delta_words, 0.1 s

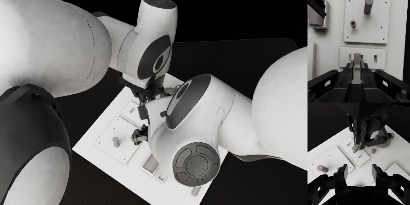R 6 650 303, -17 81 56, 96 0 29, 48. L -19 704 395, -10 98 -19, -86 1 51, 11. Camera 771, 0 87 50, 100 0 0

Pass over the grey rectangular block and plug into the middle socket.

R right 0 tipaway 0 close 1 L left 3 down 2 away 7 tipnear 1 cw 3 tipleft 1 close 11
